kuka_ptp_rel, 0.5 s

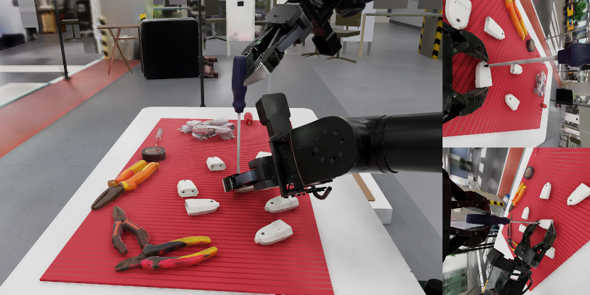R joints -60 -37 60 -117 76 -49 57, 490 17 238, 61 40 -69, -55 84 0, 26. L joints -30 38 -57 -87 30 15 -23, 481 12 15, 37 -75 -54, -90 -44 -1, 61. Camera 483 787 395, 6 -93 -36, -100 -6 0

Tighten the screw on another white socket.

R: PTP_REL {A1 5.99, A2 9.70, A3 1.31, A4 -0.71, A5 -0.64, A6 15.50, A7 27.17}
R: GRIP(0.0)
L: GRIP(50.0)
